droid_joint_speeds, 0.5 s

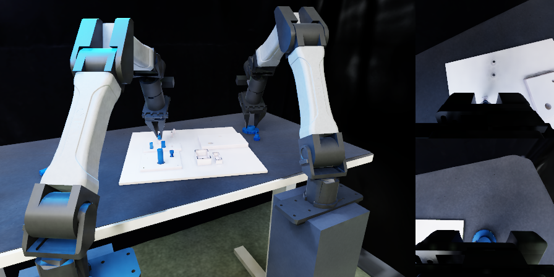R joints -16 120 89 -28 0 0, 461 -377 29, 49 -13 -86, -27 -96 -1, 29. L joints -31 136 119 -43 0 0, 470 -25 45, 43 -25 -87, -50 -86 0, 10. Camera -364 195 344, 85 -40 -35, -43 -90 -1

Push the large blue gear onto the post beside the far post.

[0.00, 0.00, 0.01, 0.00, -0.02, 0.00, 1.00, 0.00, 0.01, 0.01, -0.01, 0.00, 0.00, 1.00]
